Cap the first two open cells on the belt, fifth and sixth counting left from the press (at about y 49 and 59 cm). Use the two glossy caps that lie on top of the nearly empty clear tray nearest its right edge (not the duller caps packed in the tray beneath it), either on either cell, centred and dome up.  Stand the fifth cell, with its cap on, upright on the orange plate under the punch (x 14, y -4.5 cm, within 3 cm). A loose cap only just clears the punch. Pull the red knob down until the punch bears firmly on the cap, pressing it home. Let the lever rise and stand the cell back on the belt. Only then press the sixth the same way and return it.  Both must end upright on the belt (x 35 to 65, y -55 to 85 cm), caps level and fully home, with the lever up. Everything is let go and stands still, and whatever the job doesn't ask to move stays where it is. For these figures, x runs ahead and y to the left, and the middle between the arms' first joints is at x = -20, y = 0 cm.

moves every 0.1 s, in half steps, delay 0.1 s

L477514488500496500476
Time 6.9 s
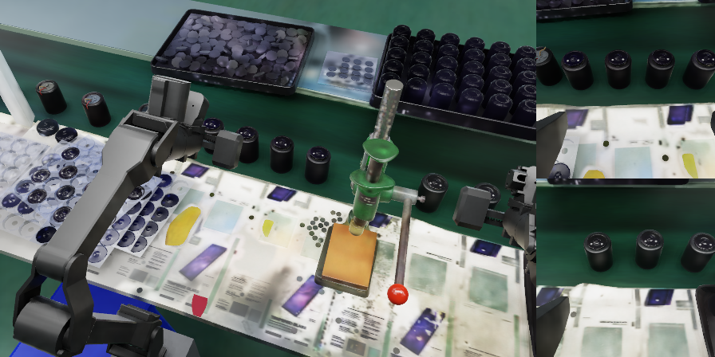C550 R601654361523564573596499471087 L470654402527562574594500466086

L456530478500490500476
L423552461500480500488
L402564449500472500509
L390572442500466500500
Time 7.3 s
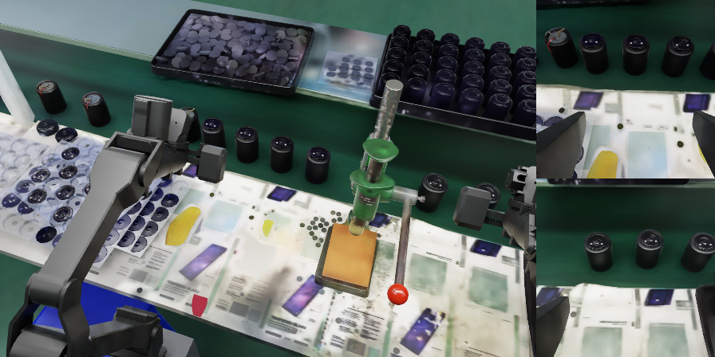C550 R601654361523564573596499471087 L459661396519562576597500475063

L390574442500464500500
L388574443498458501500
L387574441498454501500
L387572441500450500500
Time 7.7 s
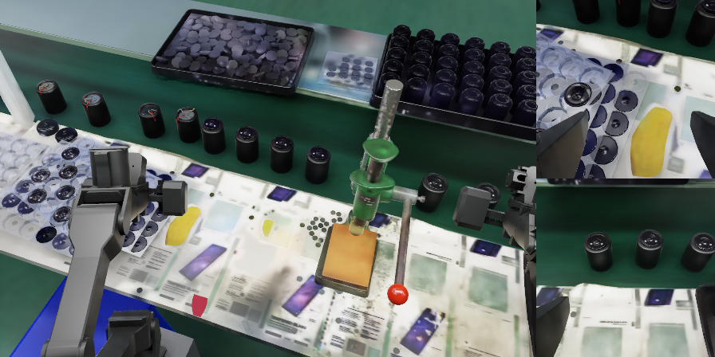C550 R601654361523564573596499471087 L437676384498563578600500502061

L387572441500448500500
L412556454500456500500
L434540464500466500500
L467520483500484500500
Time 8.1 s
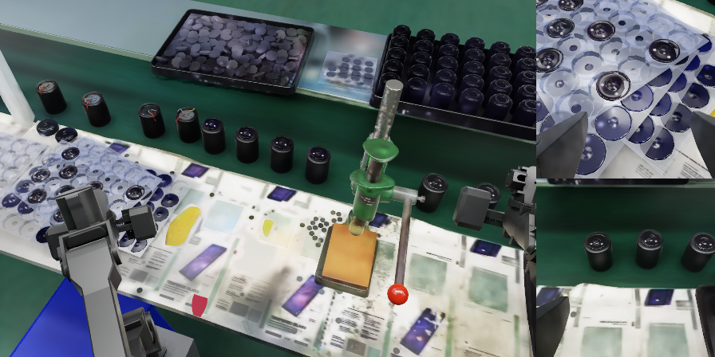C550 R601654361523564573596499471087 L417689374474563573594500533061

L488504495
hold
hold
hold
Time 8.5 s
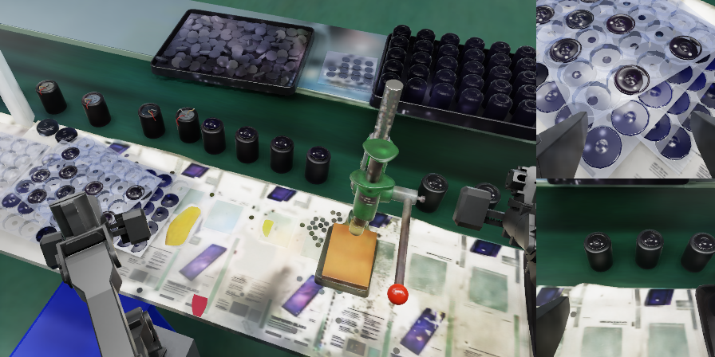C550 R601654361523564573596499471087 L414690373471563572592500538061

hold
L491514519
L483528539
L471550568502496499500
L460562588502494499500
L465570582502494499500
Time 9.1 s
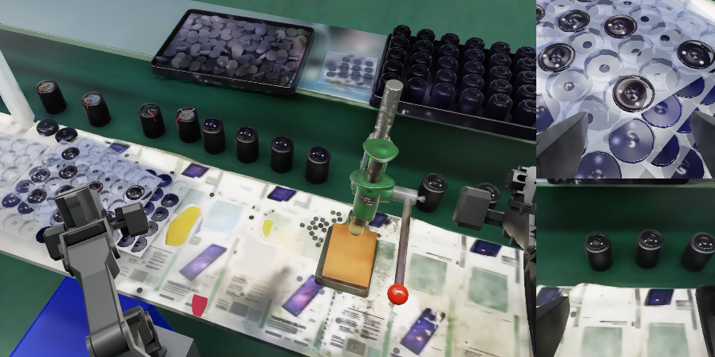C550 R601654361523564573596499471087 L410698382470563571592500539061

L472574565
L485560534
L493538517
L497518505
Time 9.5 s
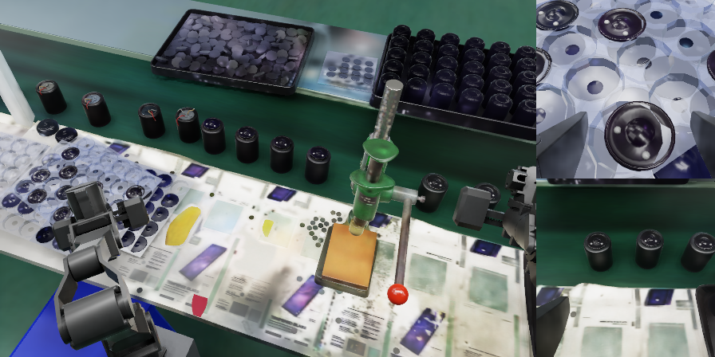C550 R601654361523564573596499471087 L405710393469563571591500541061

L499506503
hold
hold
hold
L499500496500498500476
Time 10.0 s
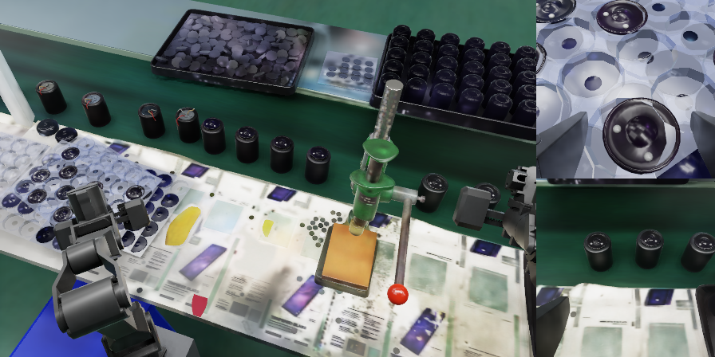C550 R601654361523564573596499471087 L405712394469563571591500541061

L498500494500498500476
L499502496500498500488
hold
L500468500
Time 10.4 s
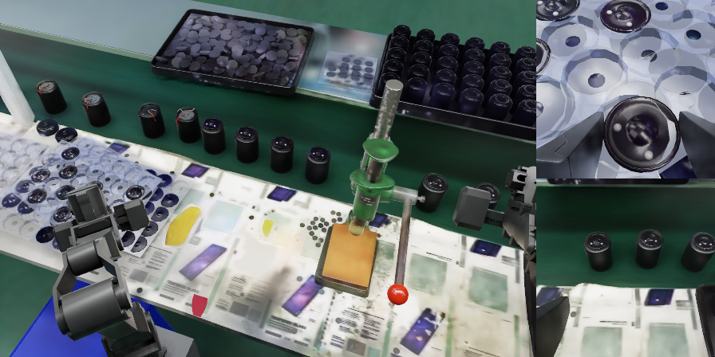C550 R601654361523564573596499471087 L405712393468563571591500542042

L500436500
L509432550501510502506
L517448595501518502500
L523470627502520499500
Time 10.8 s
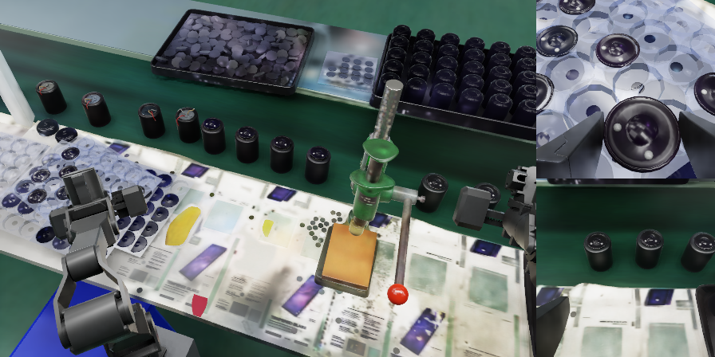C550 R601654361523564573596499471087 L406702399470563572592500538042

L521488634500520500500
L524498637500518500500
L522492640503516501500
L524494637500514500500
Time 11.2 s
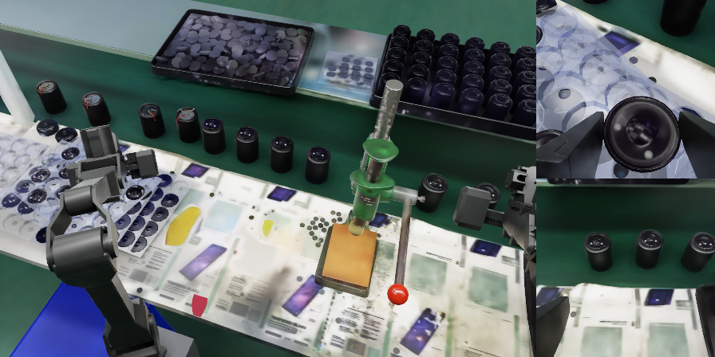C550 R601654361523564573596499471087 L410700426480563575597500526042

L521494636500512500500
L520494632500510500500
L522494631502510499500
L517494603500506500500
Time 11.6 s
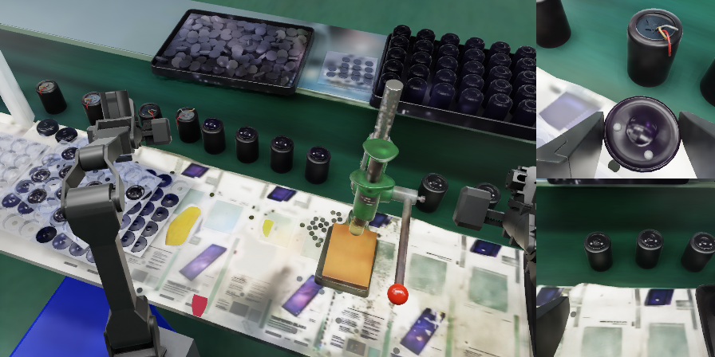C550 R601654361523564573596499471087 L414699450486563576598500519042

L515496577500504500500
L506498538
L500500513
hold
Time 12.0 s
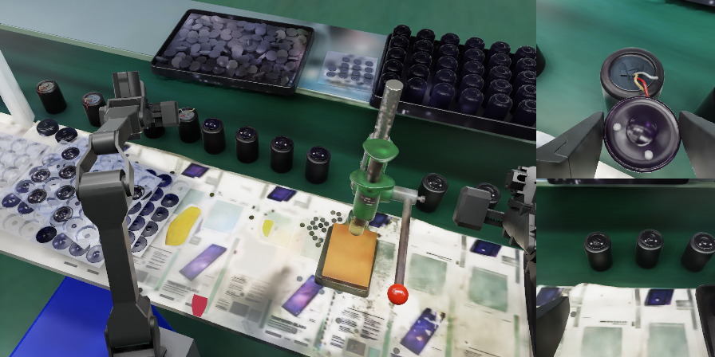C550 R601654361523564573596499471087 L417699466488563577599500515042

hold
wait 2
L497502524
L493502546
L487506573
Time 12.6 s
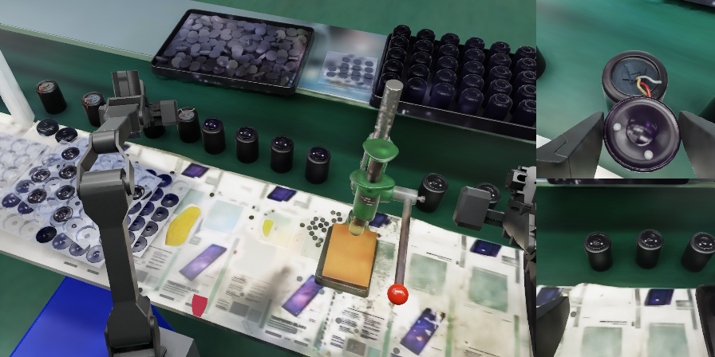C550 R601654361523564573596499471087 L416700469488563577599500515042

L484506589
L490518564
L495528531
L499530511
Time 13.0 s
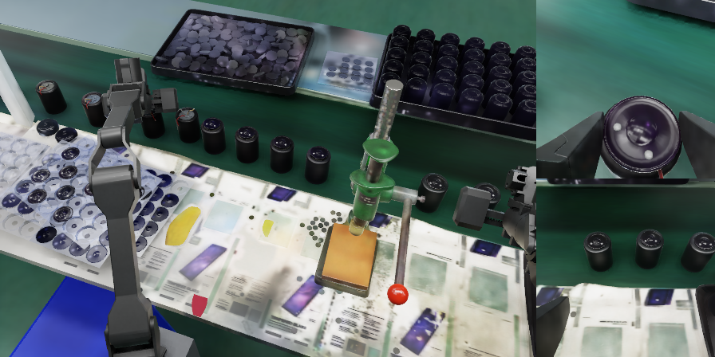C550 R601654361523564573596499471087 L414703483488563577599500515042

L499526504
L503512501
L502504499
L500502500
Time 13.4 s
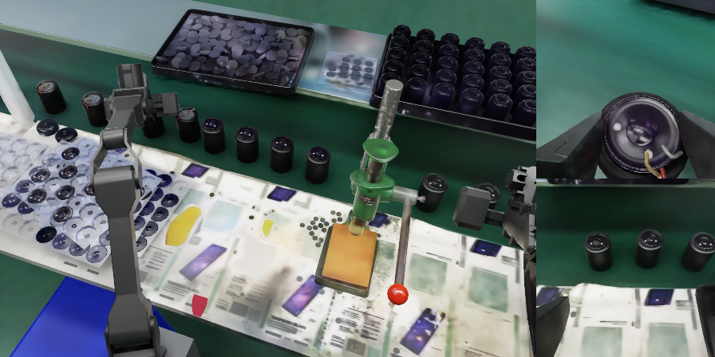C550 R601654361523564573596499471087 L413706484488563577599500515042

hold
L500502500500500500520
L500502500500500500520
L500504500500500500512
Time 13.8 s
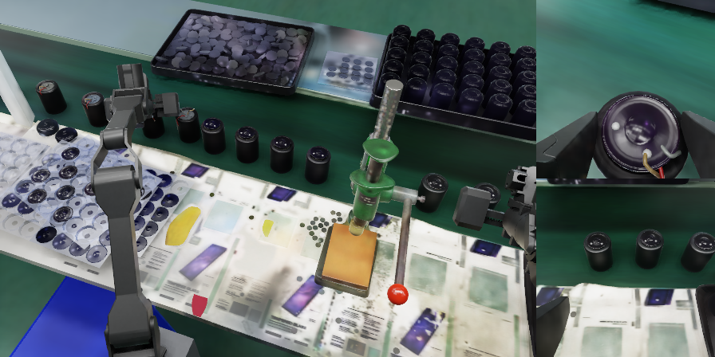C550 R601654361523564573596499471087 L414707483488563577599500515057

hold
hold
hold
hold
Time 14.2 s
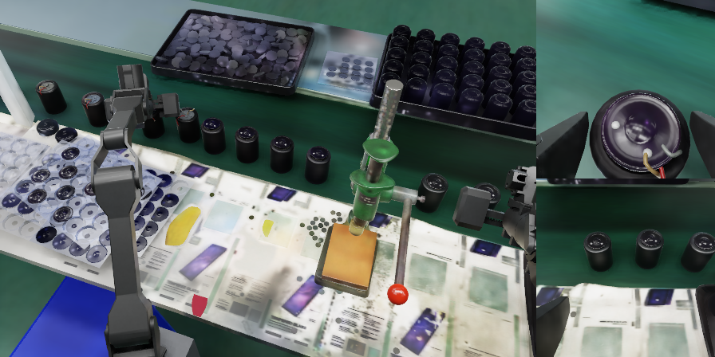C550 R601654361523564573596499471087 L414707484488563577599500515060

hold
L506490465
L510482432
L512480391
L513482366
L509488355500498500500
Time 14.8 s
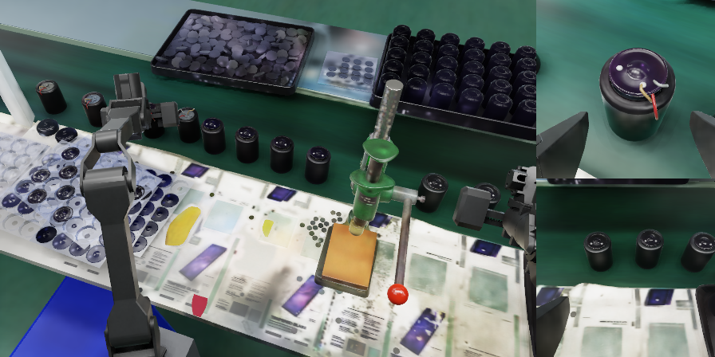C550 R601654361523564573596499471087 L416704467488563577599500516060

L509496353500496500500
L509498353500494500500
L507500353
L508498355500496500500
